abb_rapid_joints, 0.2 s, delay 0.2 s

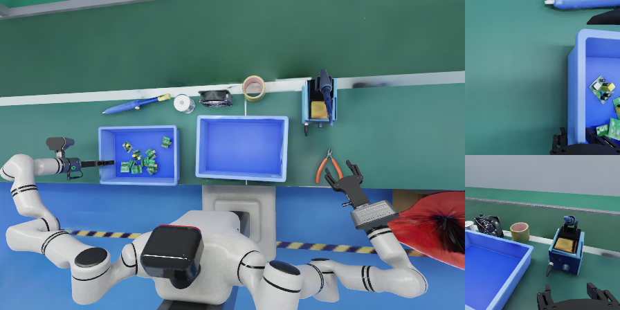R joints -18 102 -20 -99 -93 -109 119, 230 -427 181, 75 29 -60, 36 -93 0, 62. L joints -16 -63 94 45 98 89 -149, 243 509 44, 1 -19 -98, 0 -98 19, 35. Camera 294 -203 933, -2 16 -99, -1 -99 -16
T_ROB_R: MoveAbsJ [-18.3,101.7,-20.5,-98.8,-93.3,-109.3,119.2], vmax, fine, tool0;
T_ROB_R: g_MoveTo 62.0;
T_ROB_L: MoveAbsJ [-16.1,-63.4,94.0,45.1,98.3,89.2,-148.6], vmax, fine, tool0;
T_ROB_L: g_MoveTo 35.3;

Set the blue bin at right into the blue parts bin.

T_ROB_L: MoveAbsJ [-16.6,-63.3,94.4,44.3,98.4,89.5,-148.4], vmax, fine, tool0;
T_ROB_L: g_MoveTo 0.0;
